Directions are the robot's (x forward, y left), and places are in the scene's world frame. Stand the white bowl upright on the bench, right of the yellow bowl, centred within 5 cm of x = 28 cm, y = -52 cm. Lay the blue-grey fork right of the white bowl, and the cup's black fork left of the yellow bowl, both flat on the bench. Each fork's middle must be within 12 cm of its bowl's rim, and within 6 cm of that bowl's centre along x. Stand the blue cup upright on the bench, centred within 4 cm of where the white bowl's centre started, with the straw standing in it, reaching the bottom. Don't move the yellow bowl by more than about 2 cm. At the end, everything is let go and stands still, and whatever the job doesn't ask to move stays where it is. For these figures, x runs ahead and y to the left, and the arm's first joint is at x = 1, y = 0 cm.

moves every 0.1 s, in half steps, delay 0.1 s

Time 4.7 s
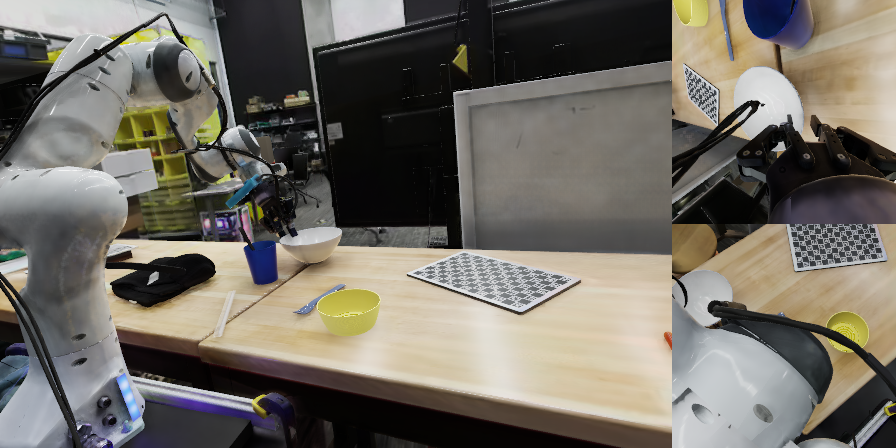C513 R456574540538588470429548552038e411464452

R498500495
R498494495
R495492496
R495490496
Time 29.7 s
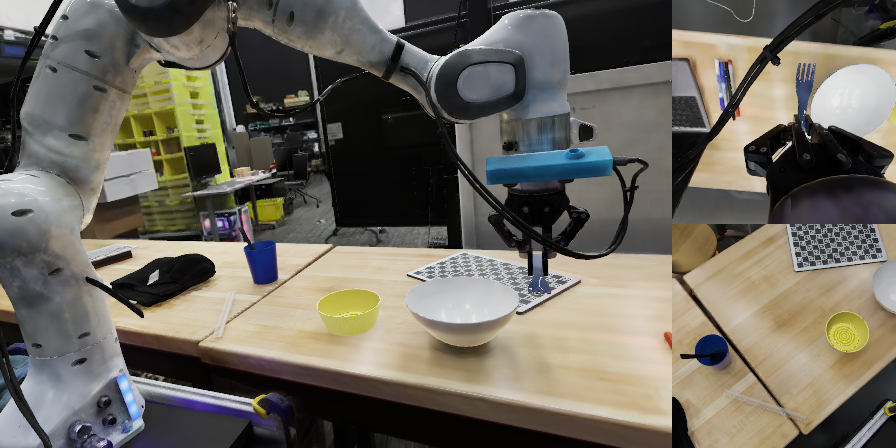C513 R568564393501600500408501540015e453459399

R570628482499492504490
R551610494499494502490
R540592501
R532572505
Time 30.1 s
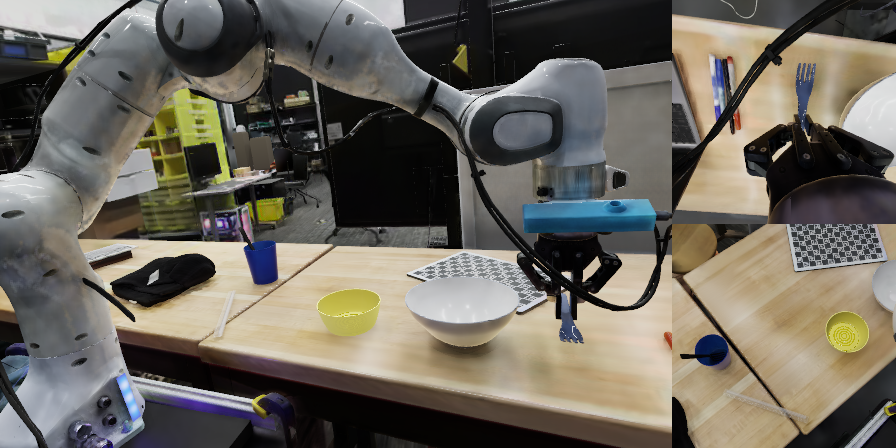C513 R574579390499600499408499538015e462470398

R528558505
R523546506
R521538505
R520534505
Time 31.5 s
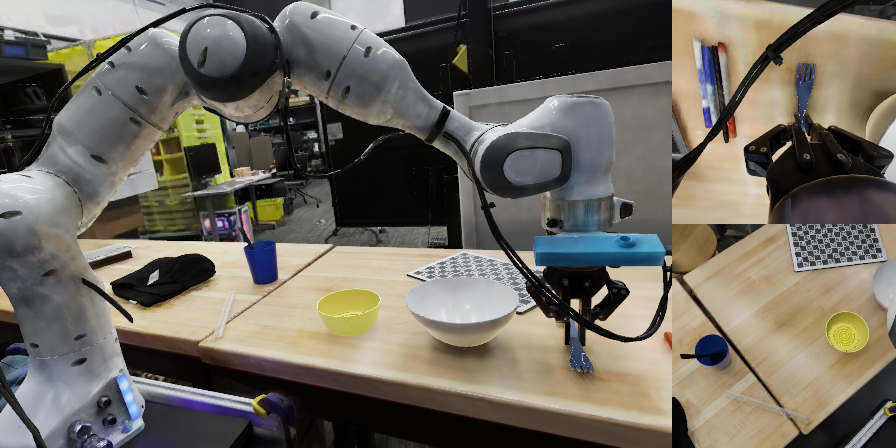C513 R577588391500600499407500537015e466477398

R500494500
R497492501
R496494501
R493496502
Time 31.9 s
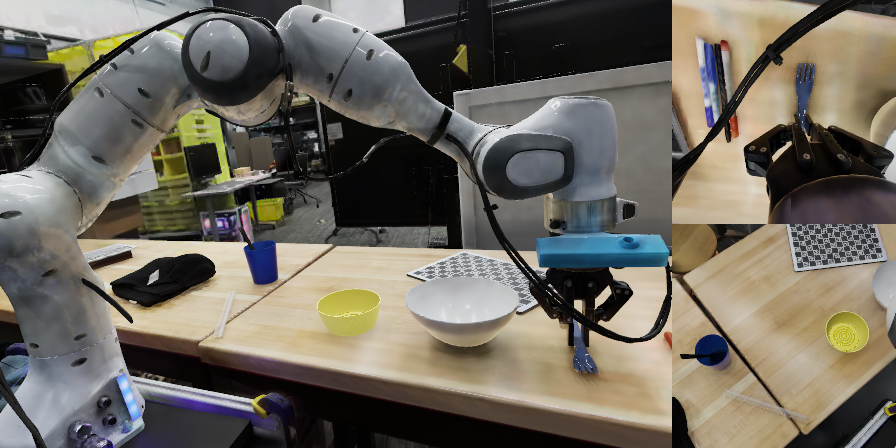C513 R578588391500600499407501537015e466478398

R491498501
R491498501
R491498501
R491498501
R492498499
R492498499
R492496499
R494496500
R496496501
R496496501
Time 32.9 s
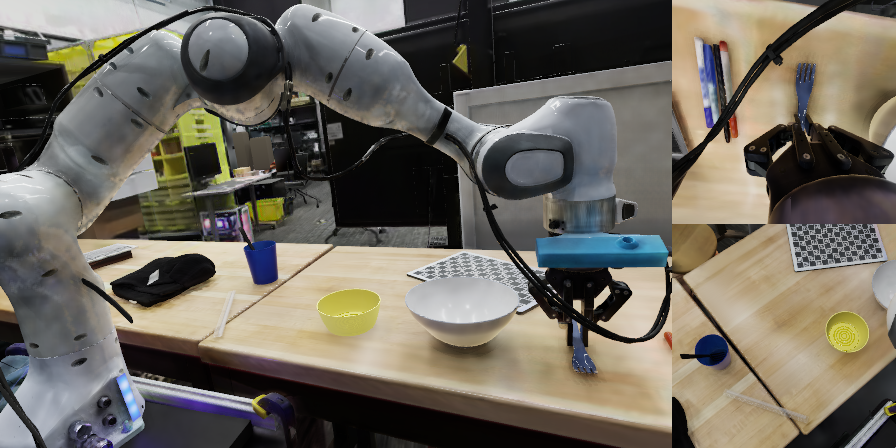C513 R577587391500600500407500537015e466477398

hold
hold
hold
hold
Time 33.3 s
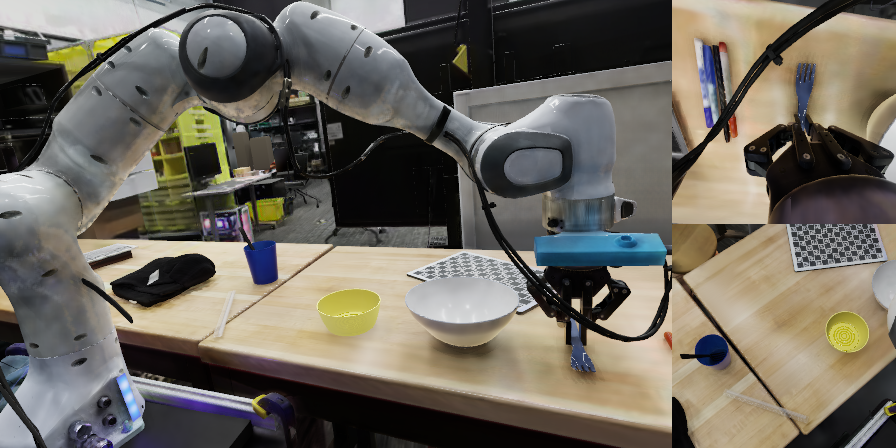C513 R577587391500600500407500537015e466477398

hold
R502502501500500500517
R502502501500500500517
R502500501500500500517
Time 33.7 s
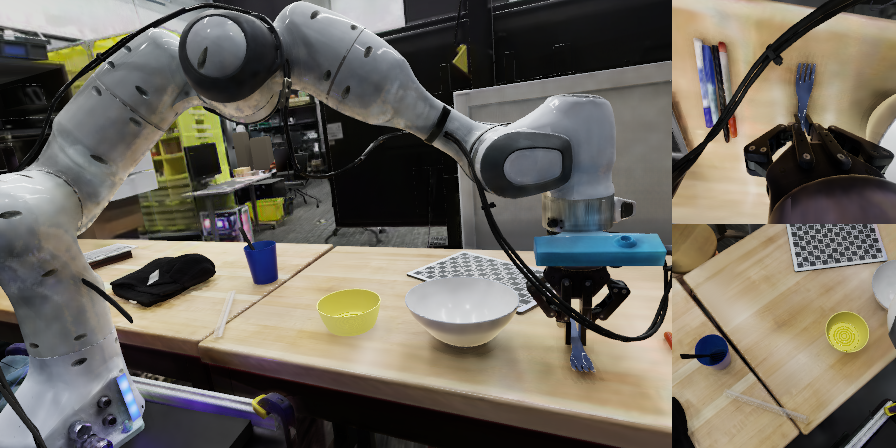C513 R577587391500600500407500537023e466477398

R502500501500500500509
R502500501
R502500501
R502500501
R502500501
R503500499
R503500499
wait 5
R503494499
R503486499
R500468500
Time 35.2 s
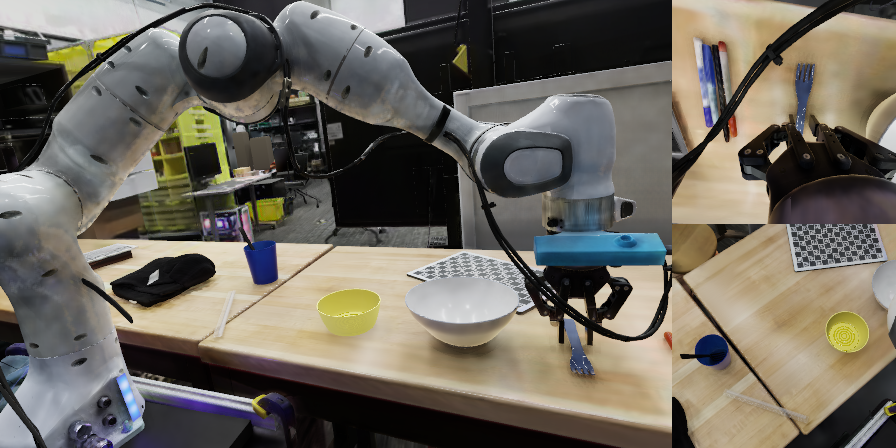C513 R577587391500600500407500537032e465476398

R497450501
R487420508499496502500
R478398514499492502500
R461376527497486501500
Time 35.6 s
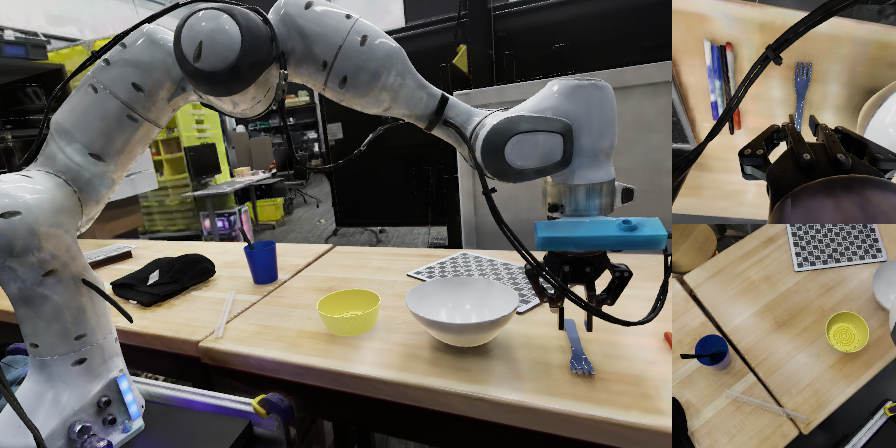C513 R577578393500600502407499536032e463472398

R446364539495480502500
R423362552494476504500
R406366563494472504500
R388388571494470504500
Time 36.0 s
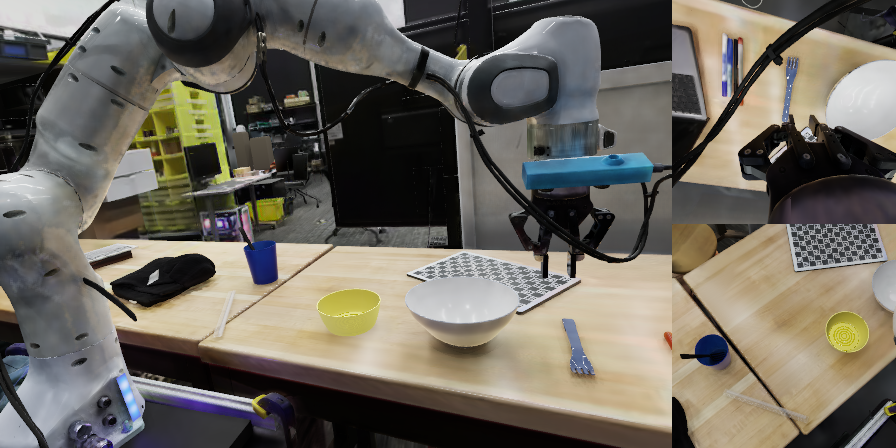C513 R572557401498600502403498526032e455462399

R378410578493468502500
R364446588493468502500
R355472596495468502500
R348494602495468502500
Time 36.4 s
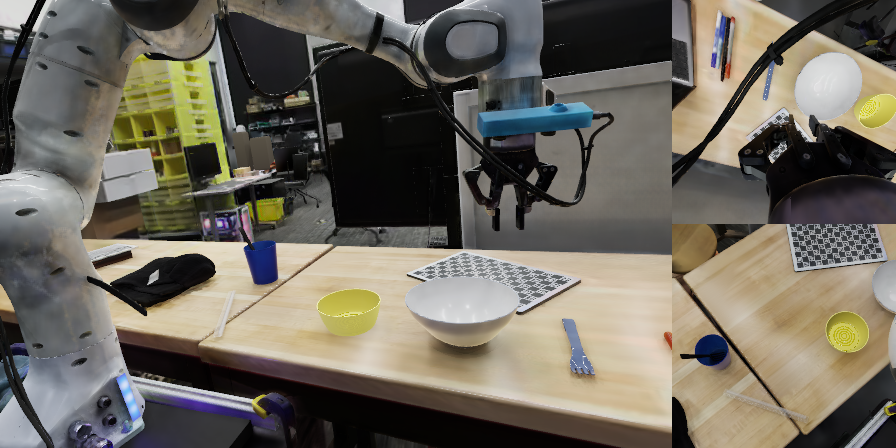C513 R556545416496600501401496510032e443450402

R348506604494468500500
R352510603494468498500
R354512604495468496500
R356510603496470494500
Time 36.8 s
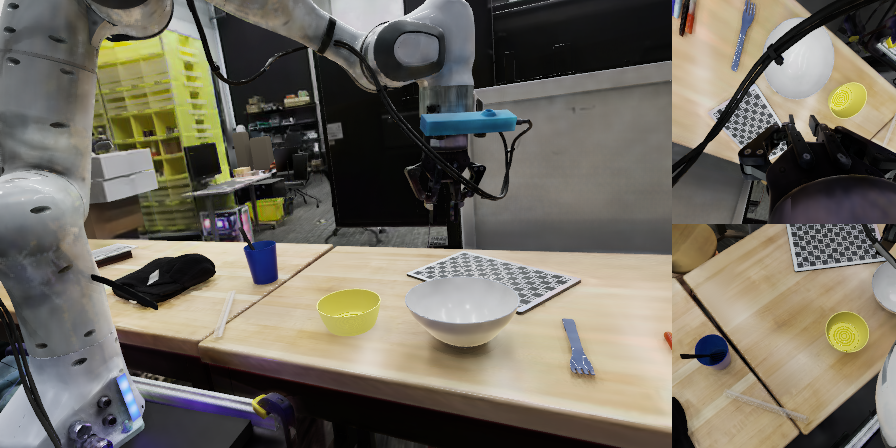C513 R535545435492600500401492493032e431442403

R359508601496472494500
R361508602496474494500
R365506601496474492500
R369508603496474492500
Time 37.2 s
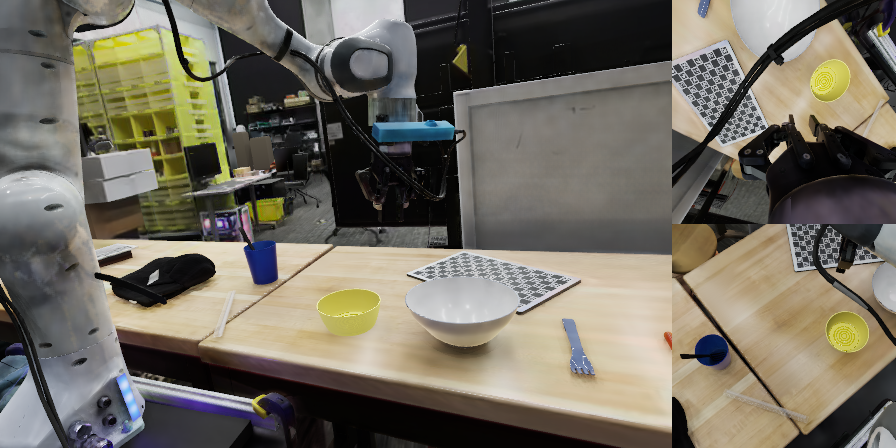C513 R513546453490599498404489476032e421437403

R371508603496474492500
R373508604496476492500
R375508605498476493500
R379508604499476491500
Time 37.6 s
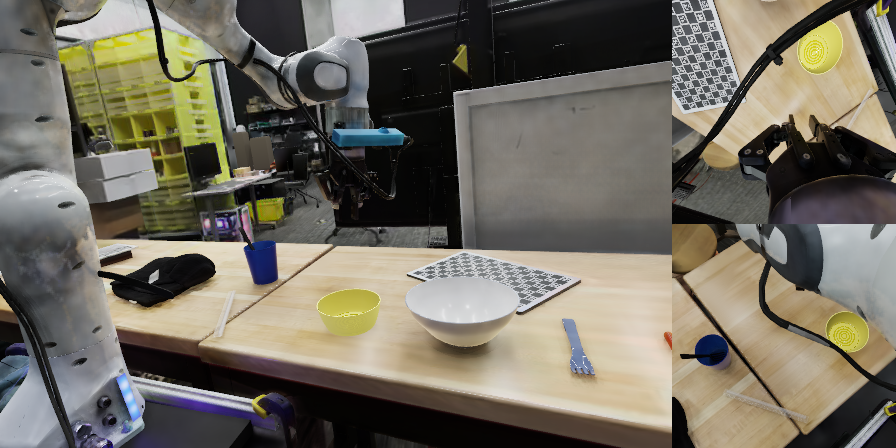C513 R492547471488599496409488460032e414435405

R380508607499476491500
R380508609498476493500
R381510611500476494500
R385512611500476494500
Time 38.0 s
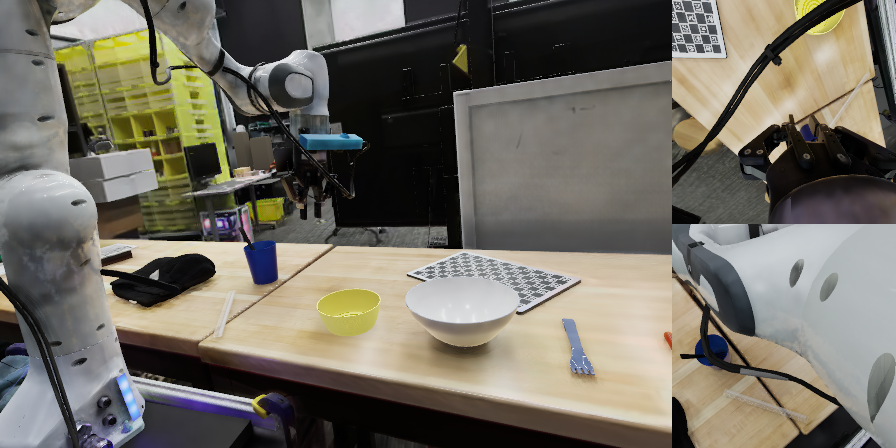C513 R472547489489599494417487446032e409435407

R390516610500478494500
R408520599499482496500
R427522593501484496500
R457520576501490496500
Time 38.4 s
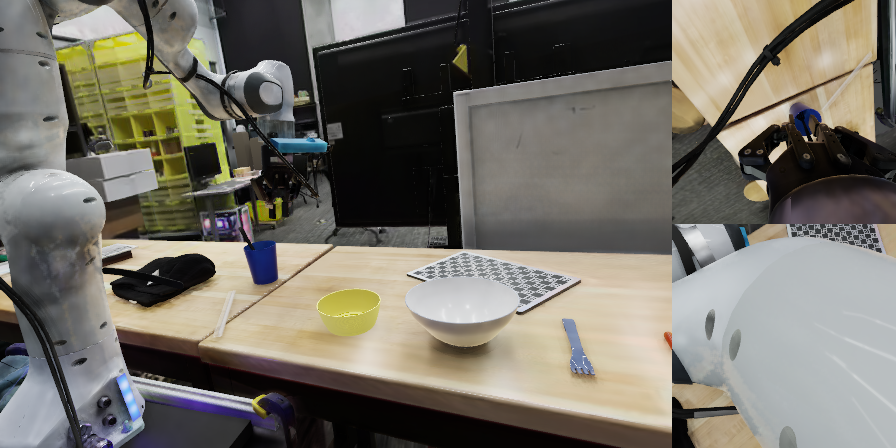C513 R453548503489599492425487435032e407435411

R477518560502494494500
R498514542500500494500
R509512529500504494500
R514510522501504492500
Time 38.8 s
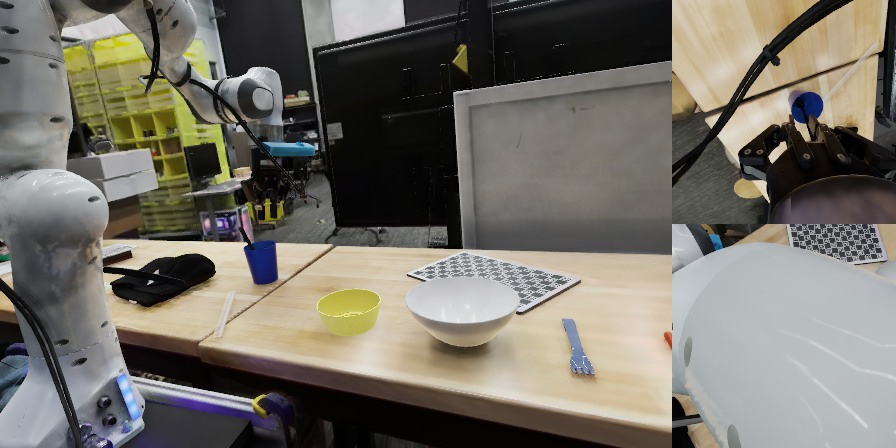C513 R448550508489599492428486432032e408436414

R515508518501504492500
R514508515501504492500
R514506515501506492500
R512508515500504494500
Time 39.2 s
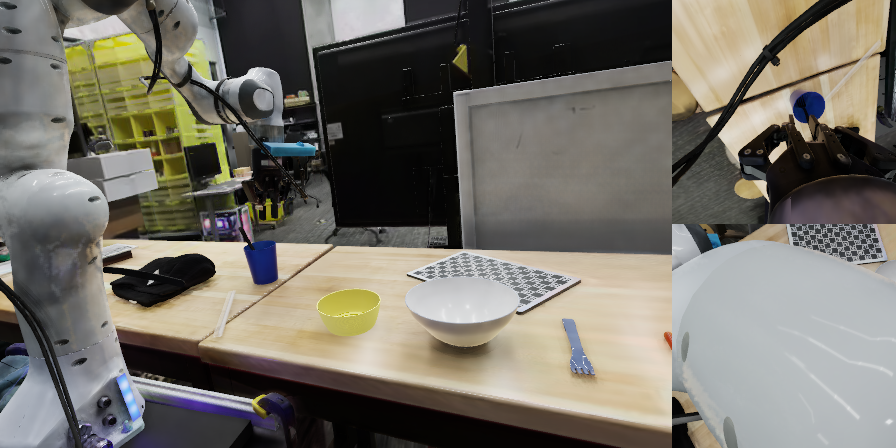C513 R449550509490599492428487432032e409436414

R507506511
R504504506
R504502501
hold
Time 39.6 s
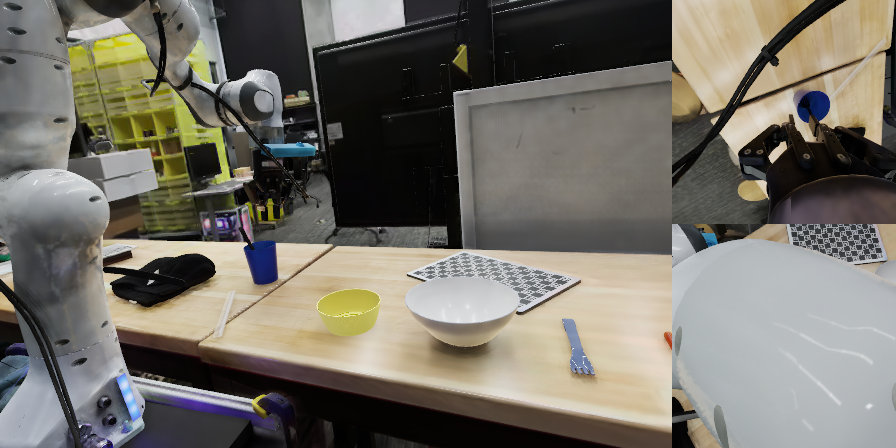C513 R450551511492599492427488433032e409437415

R503498497
hold
hold
hold
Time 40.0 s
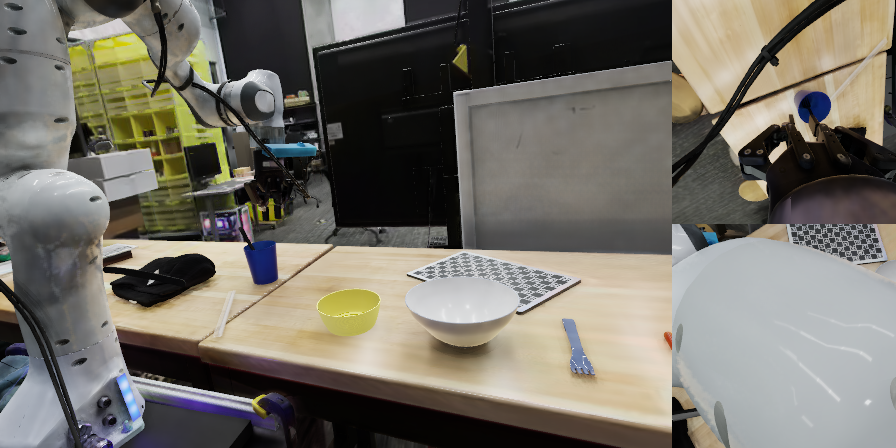C513 R450551511492599492426489433032e409437416

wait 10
R499506497
R497512497
R496530494
R494550492
R494570492
R494586492
R496586494
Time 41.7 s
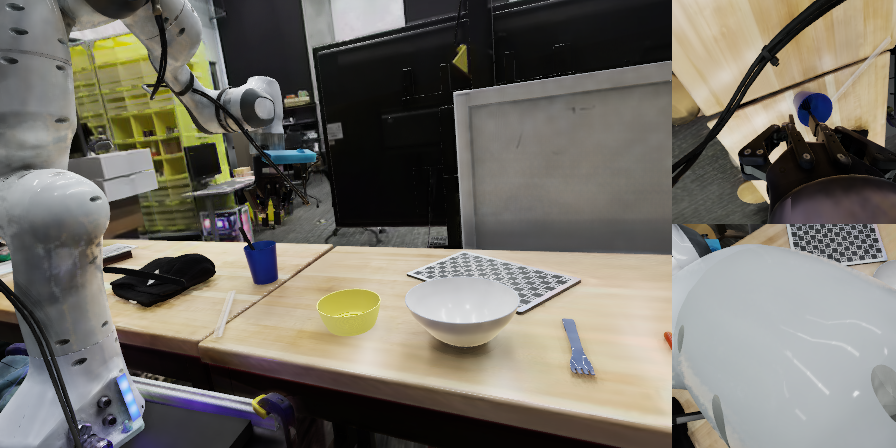C513 R449557509492599492426488433032e410438417

R496582494
R497564497
R498550499
R499534502
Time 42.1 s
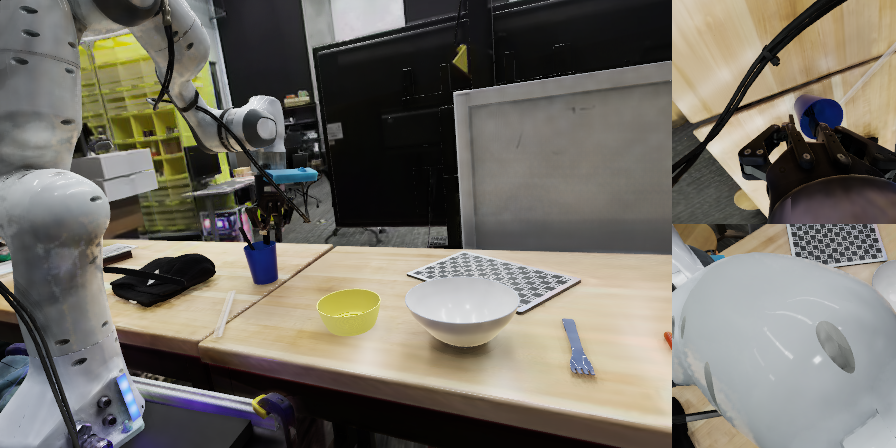C513 R449567508491599491427488433032e412439420

R499524502
R499516502
R499514502
R501512503
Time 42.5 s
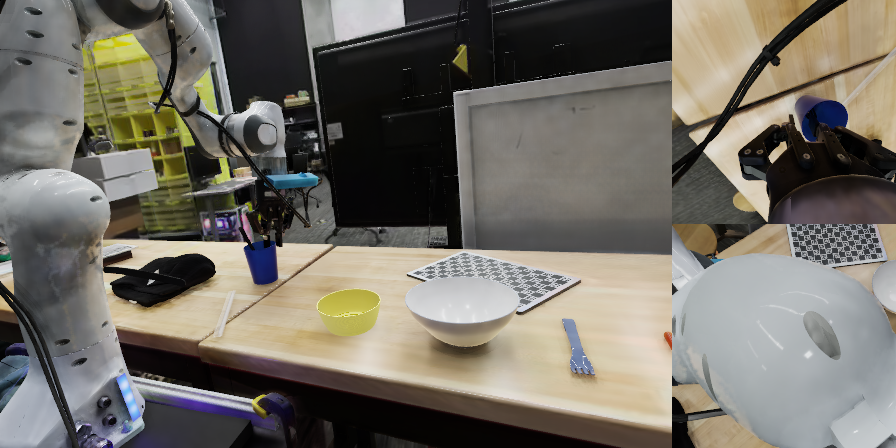C513 R449569508491599492427488433032e413440421

R501512503
R501512503
R499512502
R499510502
R500508500
hold
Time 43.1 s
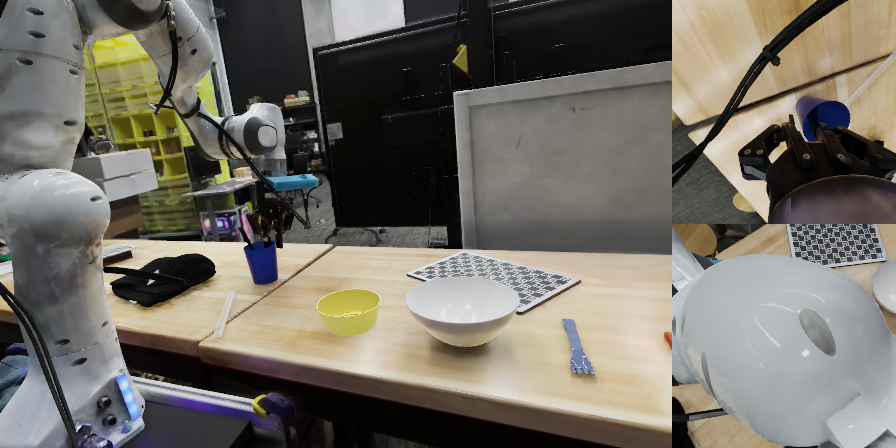C513 R449570508492599492427488433032e413440421

hold
hold
hold
hold
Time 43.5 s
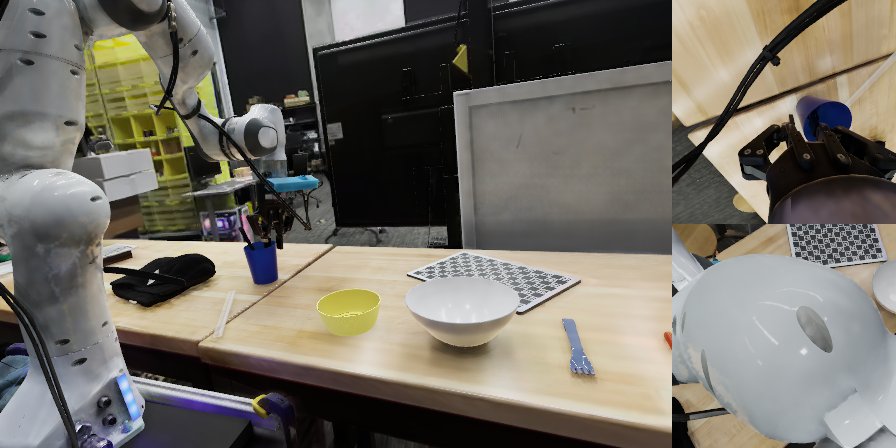C513 R449570508492599492427488433032e413440421

R500498500500502500468
R500498500500500500468
R500498500500500500471
R500498500500500500481
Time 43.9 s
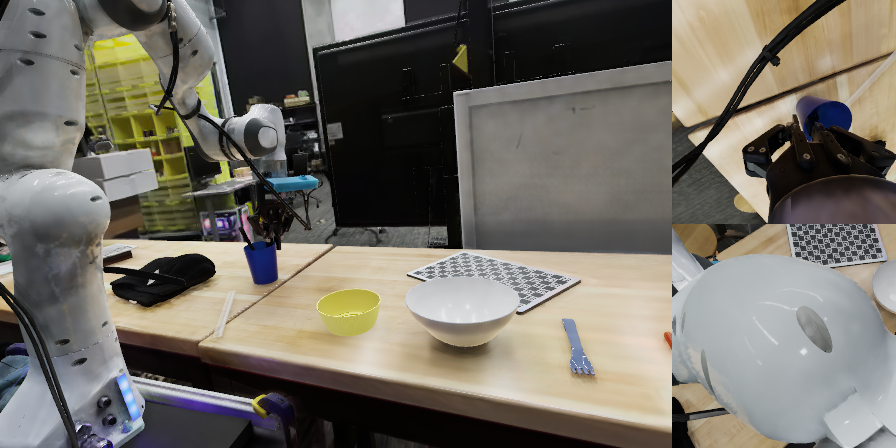C513 R449570508492599492426488433009e413440421

R500498500500500500491
R500498500500500500495
R500498500500500500495
R500498500500500500495
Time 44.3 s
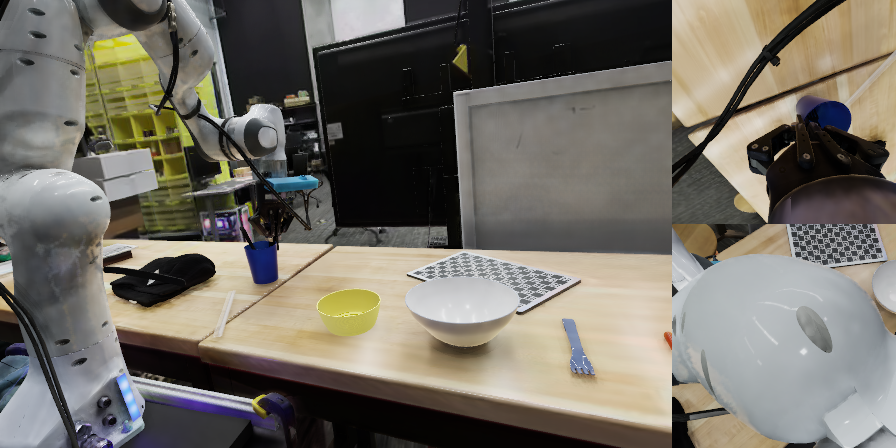C513 R449570508492599492426488433005e413440421

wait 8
R500492500500506500495
R500486500500512500495
R509474505500530500495
R518464508500544500495
R540454518501562503495
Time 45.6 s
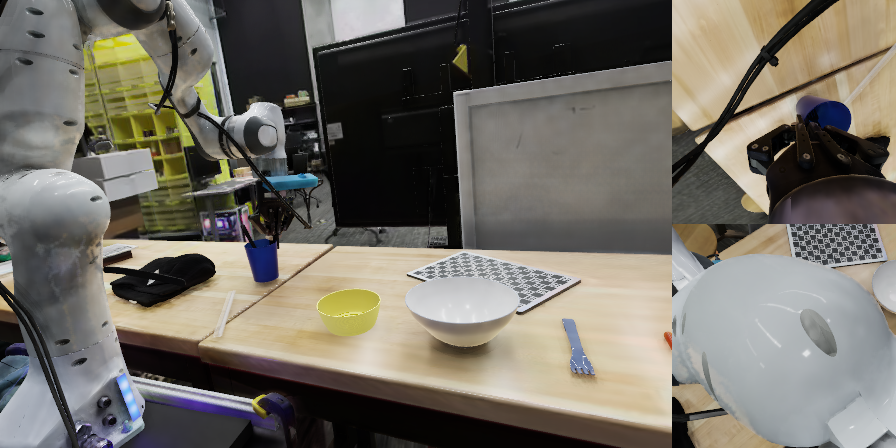C513 R450568509493600493419490442005e413440421

R557446526501578504495
R582452539500590506495
R599462549499596508495
R605486558499598508495
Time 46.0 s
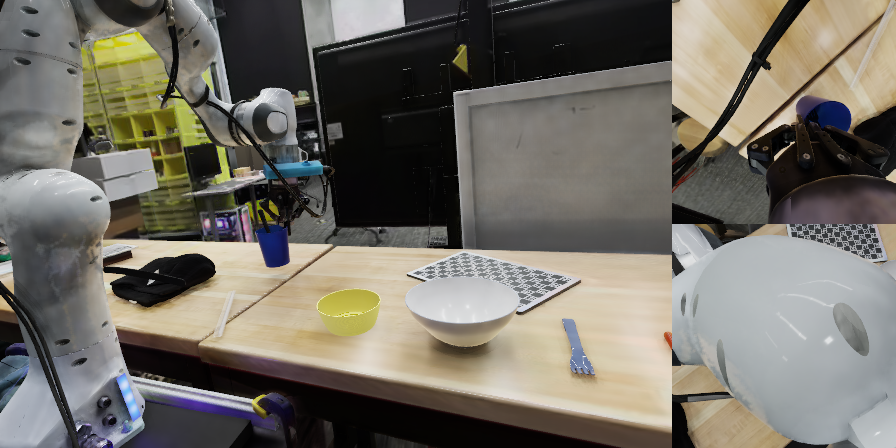C513 R462560513493600498402493480005e415441421

R607514565499598510495
R590542559499592510495
R575562553498584512495
R547568542500568511495
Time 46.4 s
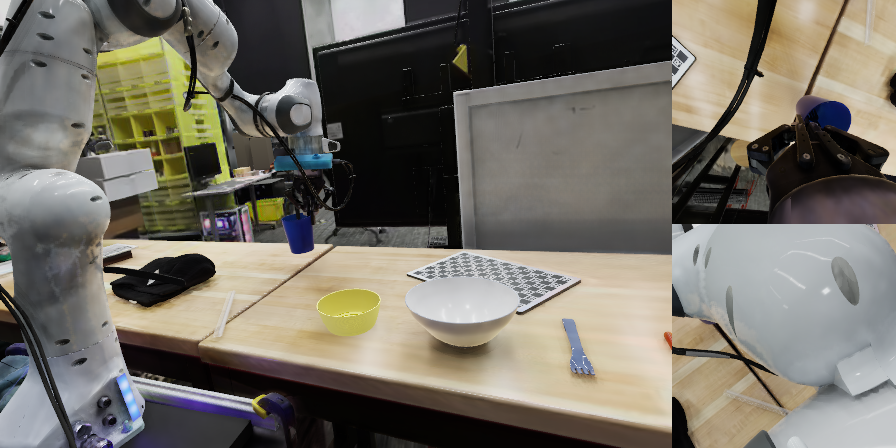C513 R477560518493600503404492527005e420445425

R528566535501554509495
R511554529502536507495
R503542522502522505495
R500528519502512505495
